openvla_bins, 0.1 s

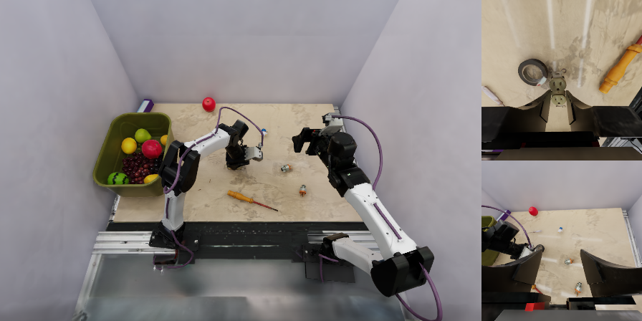R 240 -85 821, -24 -67 70, 96 -6 27, 86. L -25 21 1030, 30 50 81, -1 85 -52, 29. Camera 953, 1 -52 -86

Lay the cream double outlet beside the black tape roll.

128 128 128 128 128 128 255 128 132 132 127 128 128 0
